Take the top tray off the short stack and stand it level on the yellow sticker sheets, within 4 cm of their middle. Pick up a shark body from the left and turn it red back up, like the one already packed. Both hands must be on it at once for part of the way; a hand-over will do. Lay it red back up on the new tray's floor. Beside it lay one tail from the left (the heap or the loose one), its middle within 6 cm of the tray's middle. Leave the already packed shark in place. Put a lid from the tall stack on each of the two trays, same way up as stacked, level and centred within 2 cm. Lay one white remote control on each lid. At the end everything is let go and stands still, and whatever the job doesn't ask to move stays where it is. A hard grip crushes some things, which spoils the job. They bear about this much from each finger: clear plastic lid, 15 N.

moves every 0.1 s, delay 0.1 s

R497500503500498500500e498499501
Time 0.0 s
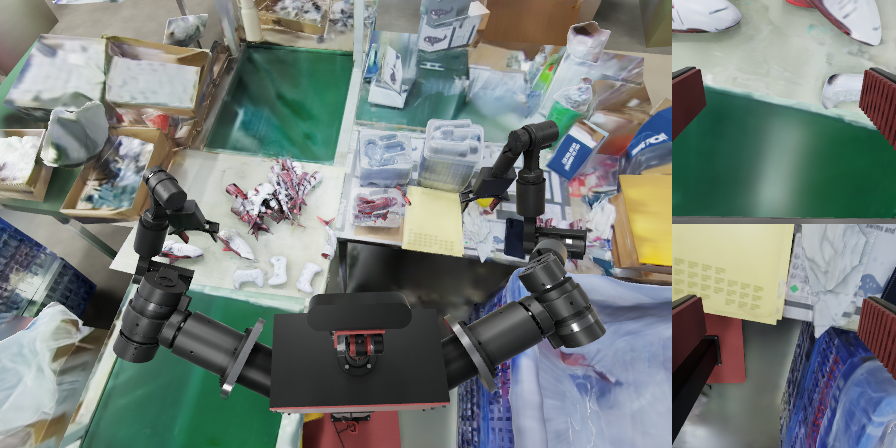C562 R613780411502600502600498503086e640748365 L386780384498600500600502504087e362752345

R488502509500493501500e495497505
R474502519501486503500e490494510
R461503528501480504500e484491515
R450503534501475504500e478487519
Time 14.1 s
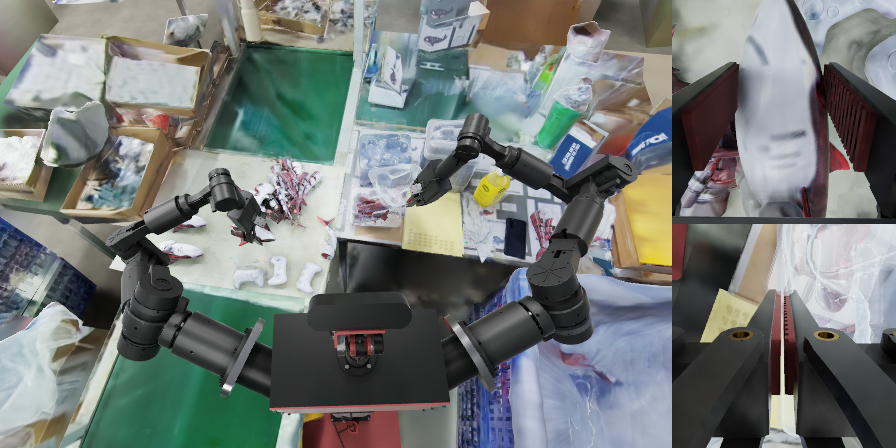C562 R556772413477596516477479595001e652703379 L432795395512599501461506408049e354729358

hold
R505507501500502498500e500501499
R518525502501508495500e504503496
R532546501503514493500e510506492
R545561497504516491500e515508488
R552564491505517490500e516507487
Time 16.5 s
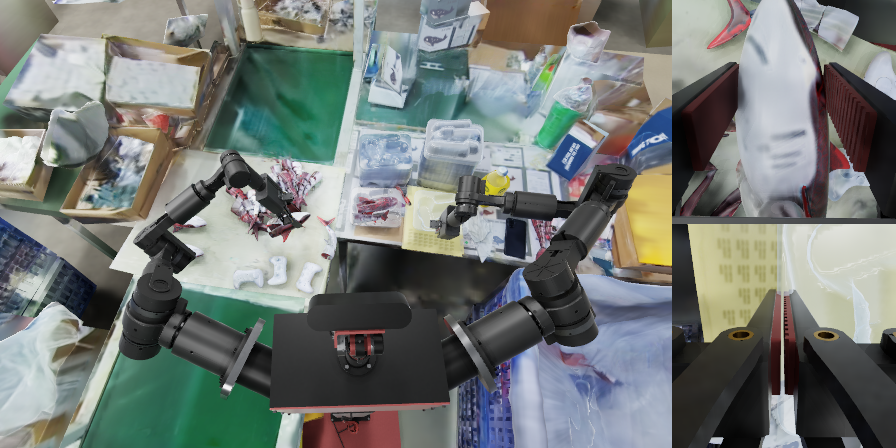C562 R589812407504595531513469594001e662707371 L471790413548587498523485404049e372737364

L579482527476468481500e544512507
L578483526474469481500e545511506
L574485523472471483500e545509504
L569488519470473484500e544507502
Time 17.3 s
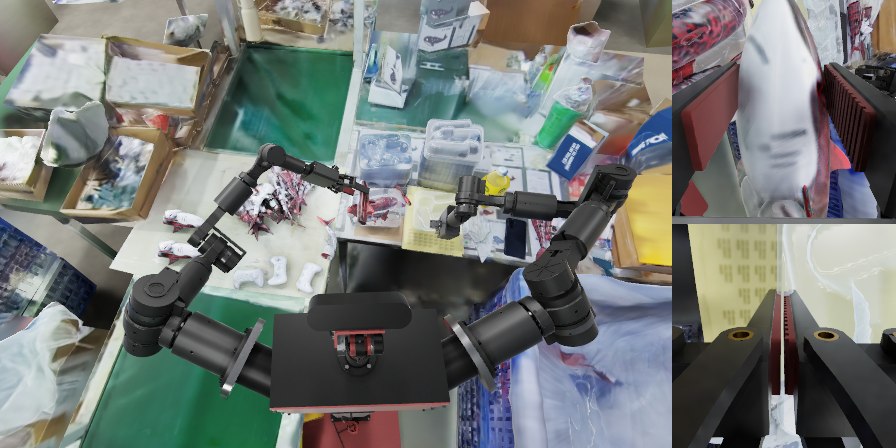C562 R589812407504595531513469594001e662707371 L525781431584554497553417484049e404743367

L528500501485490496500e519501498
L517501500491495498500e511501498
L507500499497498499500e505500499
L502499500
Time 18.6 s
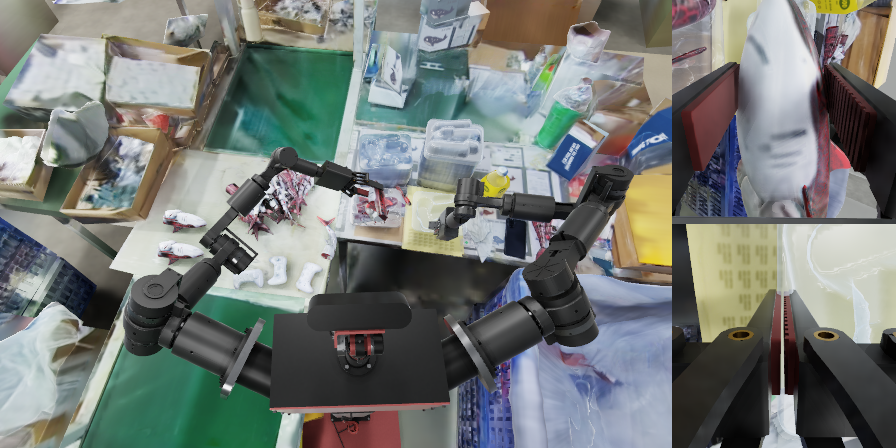C562 R589816407504595531513469594001e662708371 L533781432587550498550413502049e410743367

R500503501
R500503501
R500504500
R500504499
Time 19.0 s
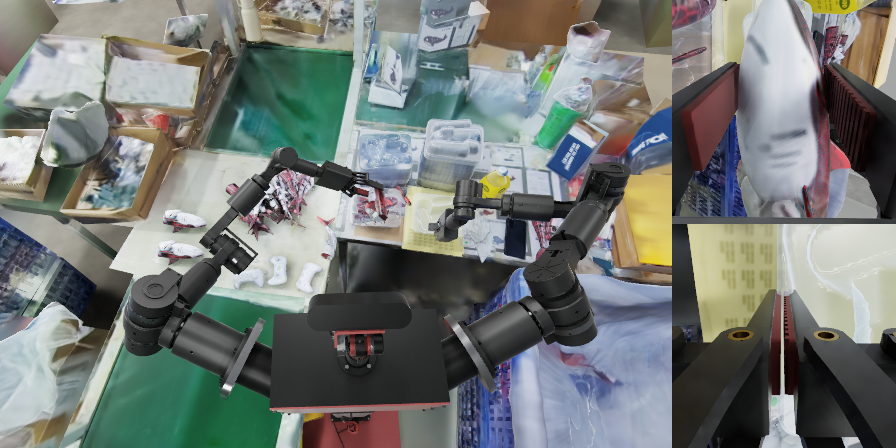C562 R588817407504595531513469594001e661707372 L533781432587550498550413502049e410743367

R499504499e498493503
R500503500e497491504
R501503500500500500500
R499502501
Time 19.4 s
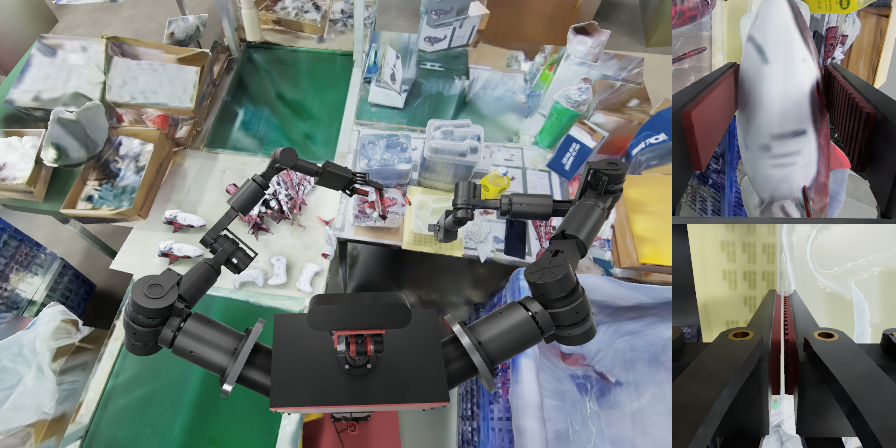C562 R588818407504595531513469594001e660706373 L533781432587550498550413502049e410743367

R500503499
R500503500
R500502500e497492503
R500502500e497490504
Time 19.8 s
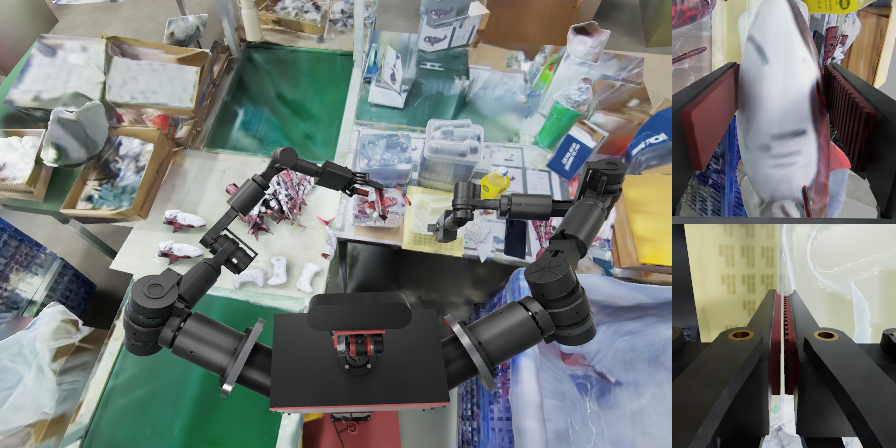C562 R589820407504595531514469594001e660705373 L533781432587550498550413502049e410743367

R501502500
R500502500
R500503499
R500503499
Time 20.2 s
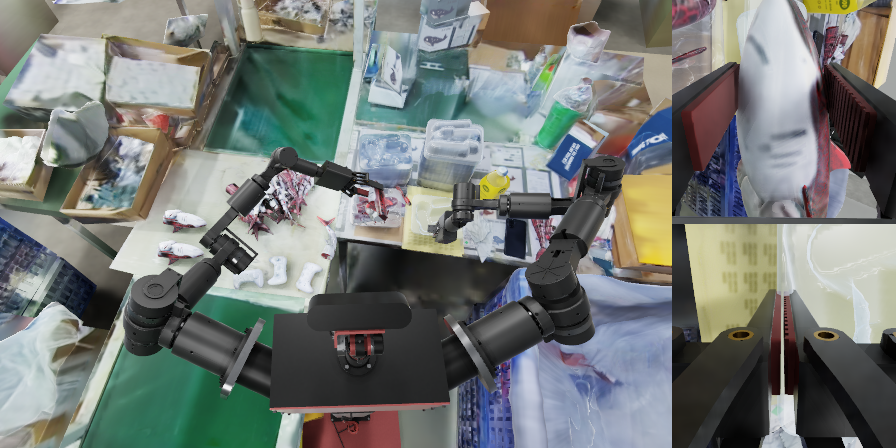C562 R588820407504595531513469594001e659703374 L533781432587550498550413502049e410743367

R500502500e497494503
Re498493503
hold
hold
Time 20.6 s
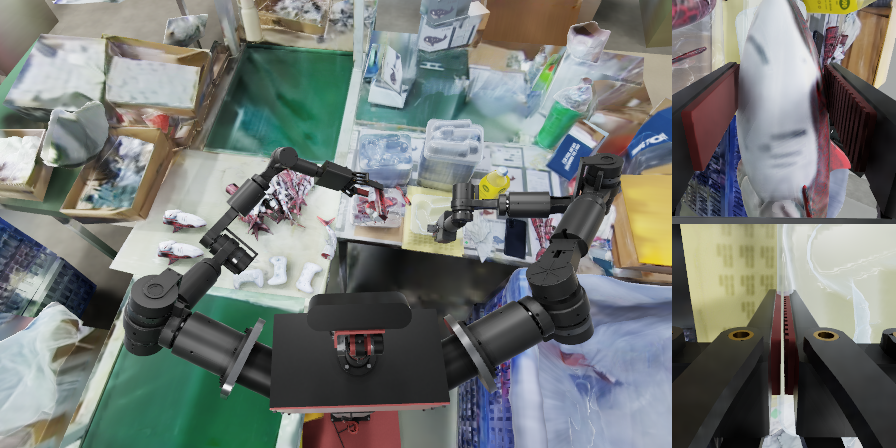C562 R588821408504595532513468594001e658702374 L533781432587550498550413502049e410743367

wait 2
R500500500501500500540
R500500499501500500540
R500500500500500500540
R500500500500500500540
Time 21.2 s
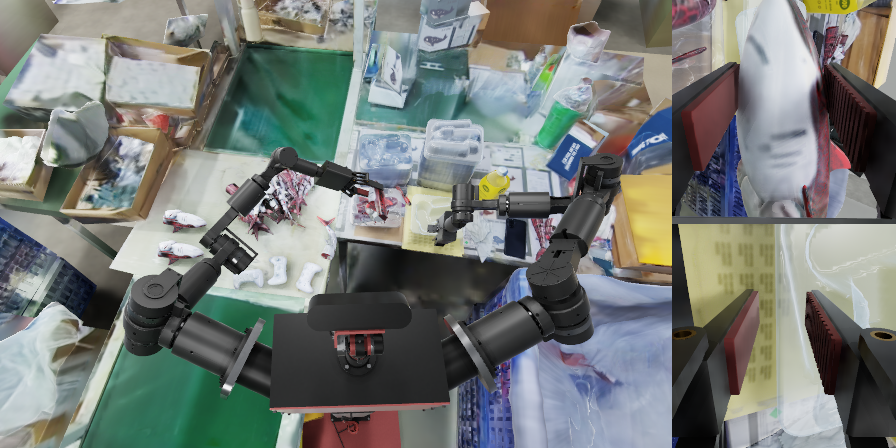C562 R588821408504595532514468594042e658702374 L533781432587550498550413502049e410743367

R500500500500500500540
R500500500500500500532
R500500500500500500516
R500500500500500500505
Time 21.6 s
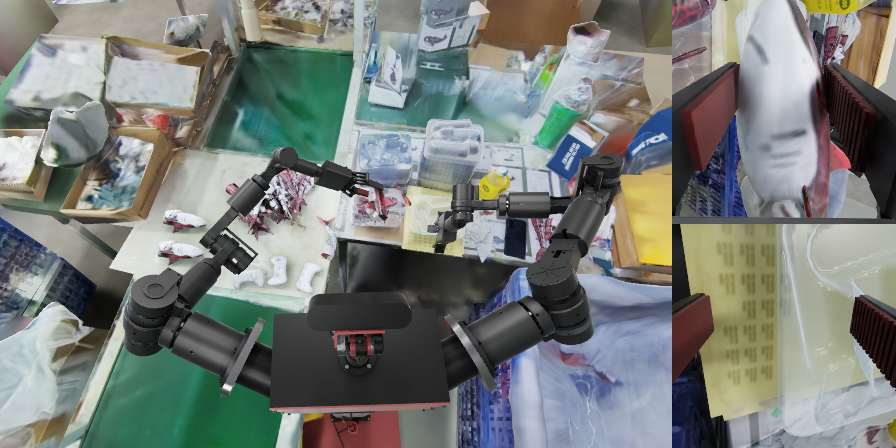C562 R588821408504595532514468594084e658702374 L533781432587550498550413502049e410743367

hold
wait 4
R499487496
R498474492
R495462497501496501500
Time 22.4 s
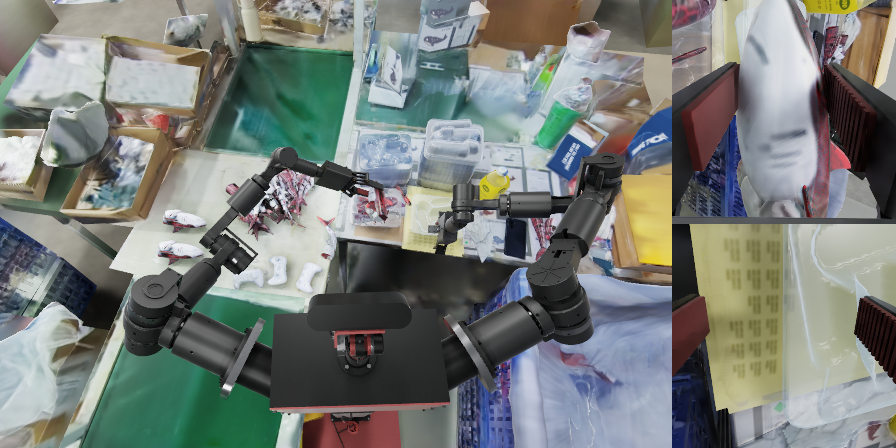C562 R588816406504595531514469594084e660699374 L533781432587550498550413502049e410743367

R492456502501493502500
R489456513501489504500e512461492
R486458521502486505500e513461488
R486459524502486506500
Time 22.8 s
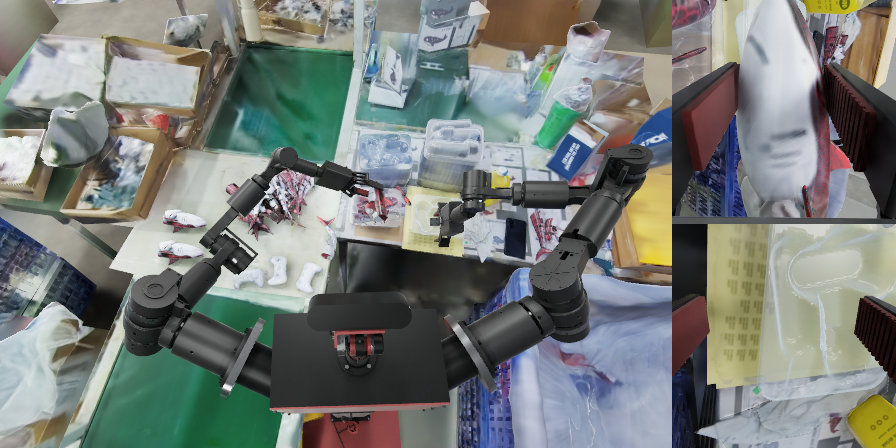C562 R583799409494595532498468595084e664687371 L533781432587550498550413502049e410743367

R485459525502486506500
R486459525502487506500
R486460524501486505500
R486459524501486505500
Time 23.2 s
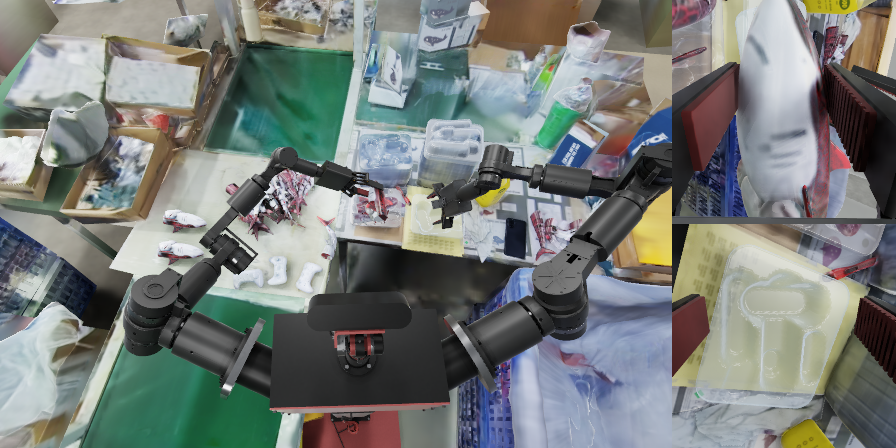C562 R577783417480593530477466591084e668678366 L533781432587550498550413502049e410743367

R485459524501486506500
R487464521501489506500
R489469518501491505500
R494483510500495502500
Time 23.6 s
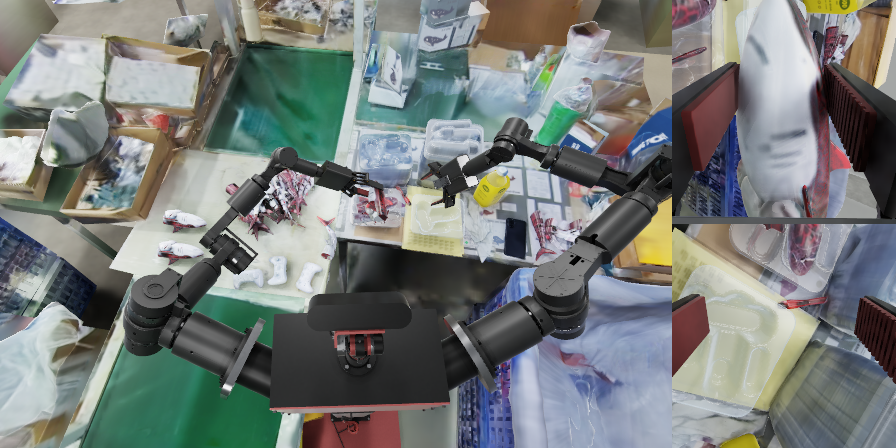C562 R571768426468591526462462584084e670675364 L533781432587550498550413502049e410743367

R498494504
Re499495499
Re500495499
hold
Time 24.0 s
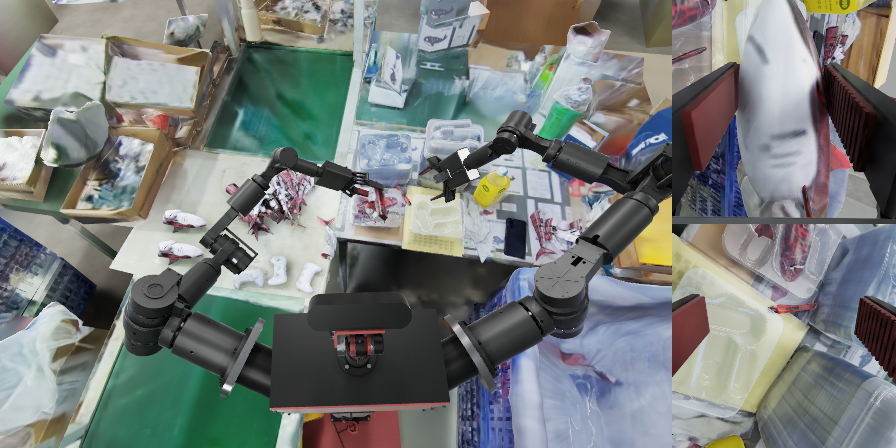C562 R571767426468591526462463585084e670674364 L533781432587550498550413502049e410743367

hold
hold
hold
hold
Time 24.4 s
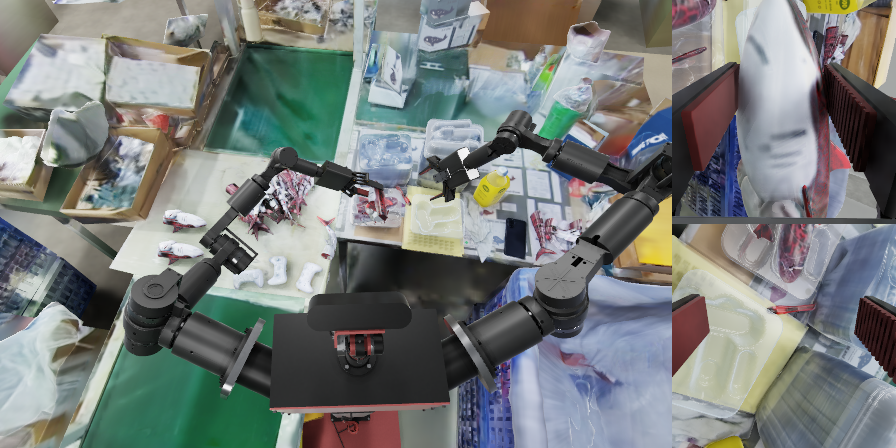C562 R570767427467591526462462585084e669674364 L533781432587550498550413502049e410743367

hold
hold
R499501500500499500500e500500500
R495502499500497501500e500503501
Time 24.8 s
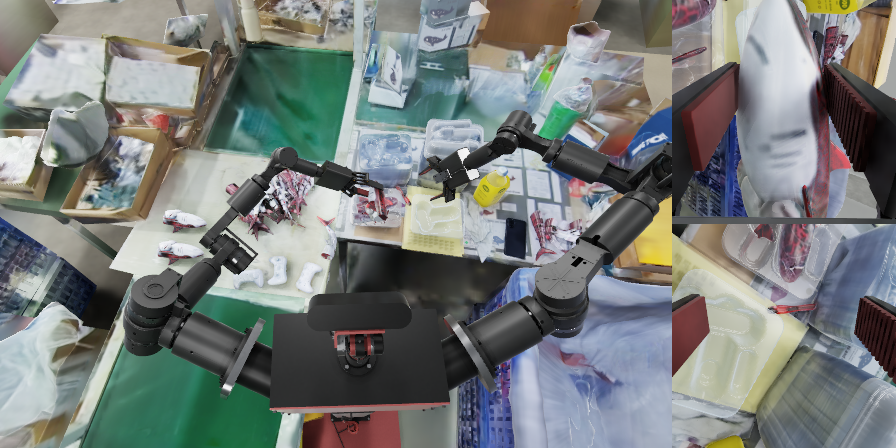C562 R570767427467591526462462584084e669674364 L533781432587550498550413502049e410743367

R490503496500494501500e499507503
R485505494500490501500e497511506
R480506493500487502500e496514508
R476507491500486503500e496518508
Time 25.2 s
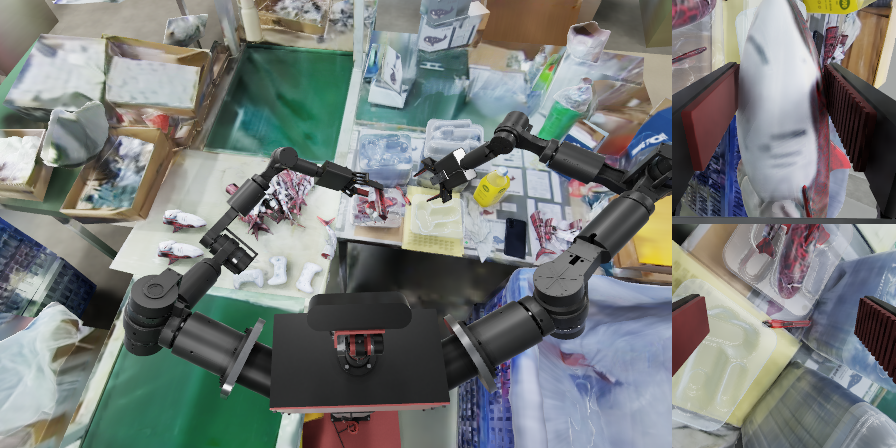C562 R564768425462590522451460578084e668678366 L533781432587550498550413502049e410743367

R474507490500485504500e496522508
R473507489500483505500e496526508
R473506488501483506500e497528506
R473505489502483508500e498531504
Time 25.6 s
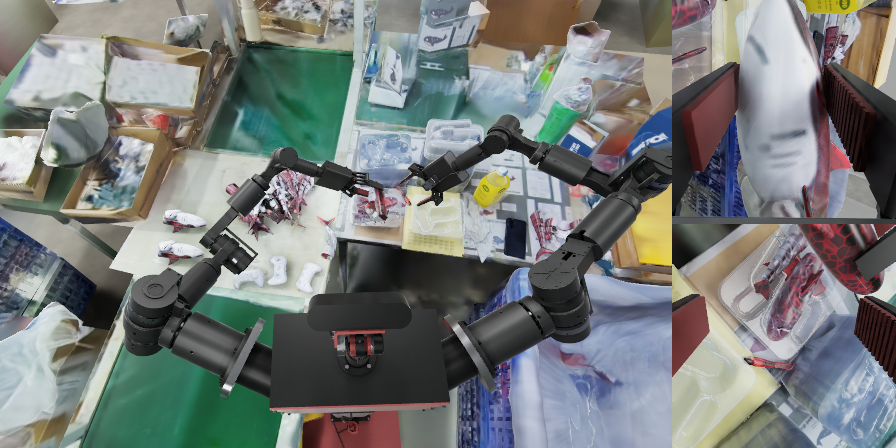C562 R553770420452587513436455562084e667688369 L533781432587550498550413502049e410743367

R475504490503483509500e499533502
R478504492503484510500e499534500
R481502494504485510500e500536497
R485500497505487510500e501535494
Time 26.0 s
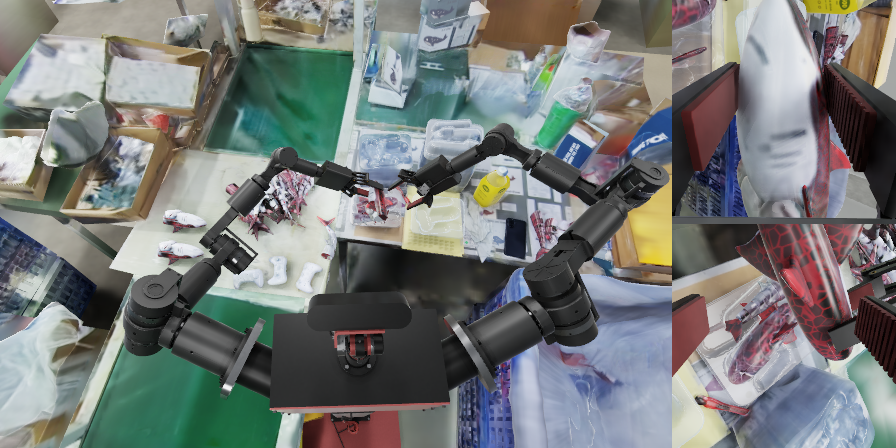C562 R544771417439579503429443541084e667701369 L533781432587550498550413502049e410743367

R489499499506488511500e503535490
R494499501507490511500e505533487
R499499503507492510500e505531485
R503498505508494510500e505528484
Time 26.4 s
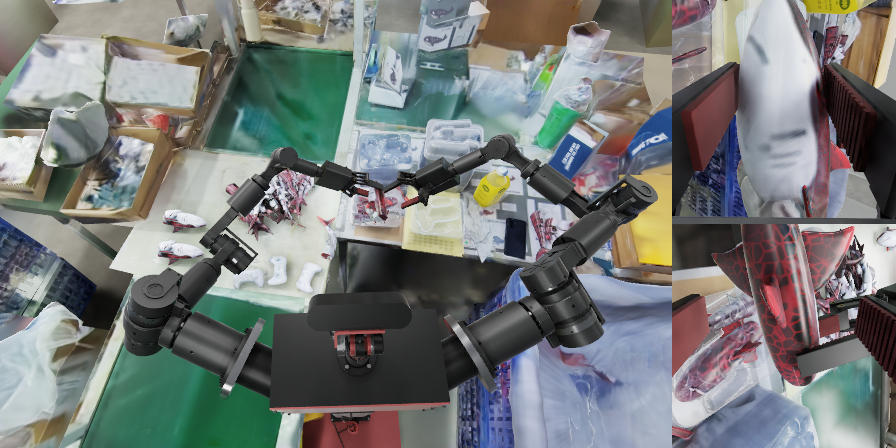C562 R541770417427568500433429522084e668714365 L533781432587550498550413502049e410743367

R505498507508496509500e506525483
R508499507507497507500e504521485
R509499506506497506500e503518487
R508499505505498505500e503514488
